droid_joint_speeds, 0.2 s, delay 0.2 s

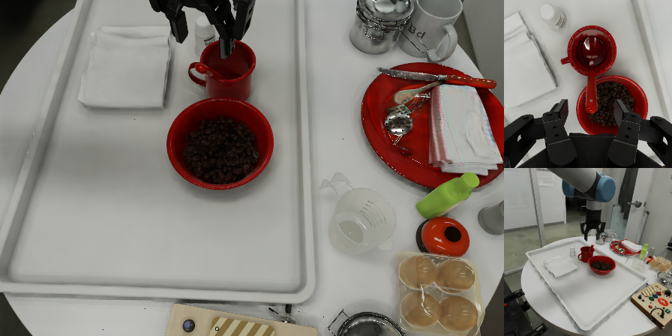R joints -188 -69 96 -116 -90 -70, 611 52 193, -1 0 -100, 89 -46 0, 55. Camera 644 -316 560, 5 44 -90, 100 -6 2

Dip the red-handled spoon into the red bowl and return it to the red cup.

[0.00, 0.00, 0.00, 0.00, 0.00, 0.00, 0.35]
